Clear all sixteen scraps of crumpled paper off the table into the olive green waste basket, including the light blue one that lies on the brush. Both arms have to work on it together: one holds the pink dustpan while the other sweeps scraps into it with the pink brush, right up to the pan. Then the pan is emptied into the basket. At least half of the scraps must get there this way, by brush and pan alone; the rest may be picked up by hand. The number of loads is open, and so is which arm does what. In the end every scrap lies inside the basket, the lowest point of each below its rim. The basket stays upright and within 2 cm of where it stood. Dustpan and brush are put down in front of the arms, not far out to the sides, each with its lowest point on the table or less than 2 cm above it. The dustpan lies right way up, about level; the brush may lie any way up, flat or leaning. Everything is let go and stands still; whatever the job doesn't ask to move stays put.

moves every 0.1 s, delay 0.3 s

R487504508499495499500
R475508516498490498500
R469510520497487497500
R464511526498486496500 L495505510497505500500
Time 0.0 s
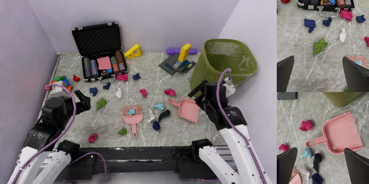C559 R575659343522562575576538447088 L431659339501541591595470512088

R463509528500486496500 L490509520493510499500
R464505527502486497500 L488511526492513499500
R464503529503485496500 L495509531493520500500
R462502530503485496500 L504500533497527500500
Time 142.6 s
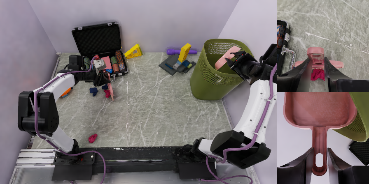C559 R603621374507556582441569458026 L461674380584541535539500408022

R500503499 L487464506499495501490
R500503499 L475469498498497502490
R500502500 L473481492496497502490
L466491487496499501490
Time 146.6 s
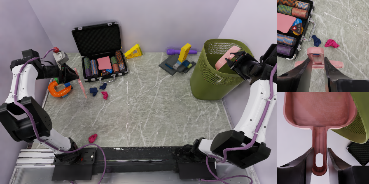C559 R603621374507557582447572455026 L424655373578541547552500414022

R498505495491452431490 L499497505
R497505495491451430490 L499494506502503501490
R496506496491450429490 L500492506503503501490
R497506496490450429490 L500491506503503501490
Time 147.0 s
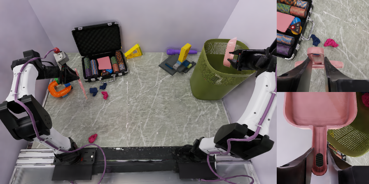C559 R604620375507557582511581443026 L424657374579541546551498414022

R500505496491451428490 L501492505503503501490
R487499497495456446490 L501493504502502501490
R473493496498461464490 L501493505502502501490
R461487496501465479490 L501493505502502501490
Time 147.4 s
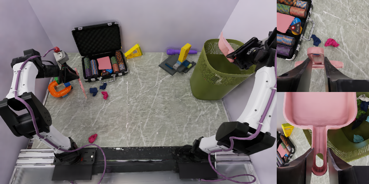C559 R602620374506558581579547460026 L424657375580542544549498413022

R453485498502466488490 L501493506502503501490
R448489500501466493490 L502494505502503501490
R445491502501467496490 L502494505502503501490
R445497504500467497490 L503494504502503501490
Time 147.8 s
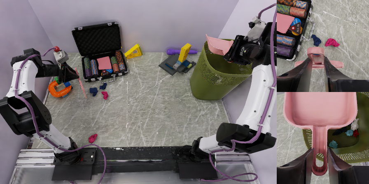C559 R596618373499559581599512493026 L423657375580542543548499412022

R445501504500467498490 L503493505502503500490
R448506504501467498490 L503493505502503500490
R449511504501467499490 L502493504502502500490
R450517505502467500490 L502493503
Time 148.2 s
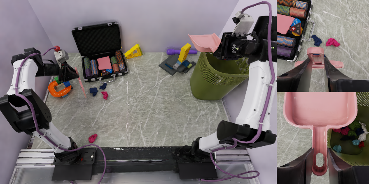C559 R581615375476559577597505525026 L423657376581542541546499411022

R450523506502466500490 L502493503
R452532507501467501490 L502492504502502501490
R454536509502468501490 L502493504502502501490
R464529509502474501490 L502496503
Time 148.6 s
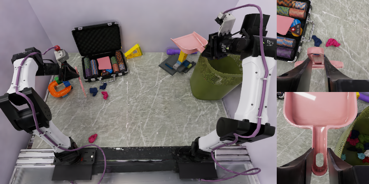C559 R571618376460559570588502548026 L423657377581542541545499411022

R466529509504475502490
R466529509505476502490
R466531506504477503490 L500502501
R463535507503476503490 L500502501
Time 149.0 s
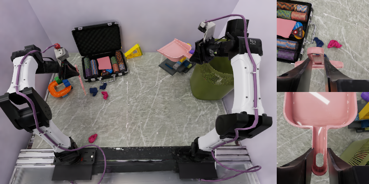C559 R561628379445561557573502569026 L424655378582541540543502410022

R464536508503476503490 L500502502500501500490
R465536507503477503490
R463538506502476504490
R462538505502476504490
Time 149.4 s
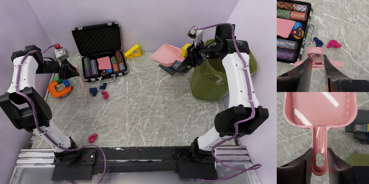C559 R554638382435560546557499582026 L424655378582542540543501410022

R463535504502477505490 L500498500
R462536503501477505490 L500498501500501500490
R461536502501477505490 L500498501
R462534501501479505490
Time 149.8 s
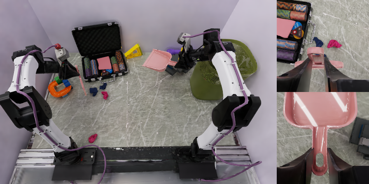C559 R547650386428561533541498591026 L424656378582542539543501410022

R460533501501479505490 L500502500
R459531501501479506490 L500502500499501500490
R460527501501479506490 L500501501
R459526503501479506490
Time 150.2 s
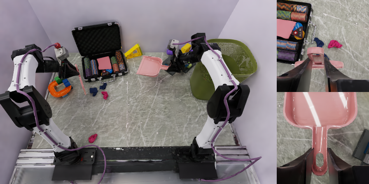C559 R539661389424561521524498597026 L424655379582542539542501409022

R458523503502479506490
R460520499501481507490 L500499501
R459522495499481507490
R459522494497481506490 L500499501501501500490
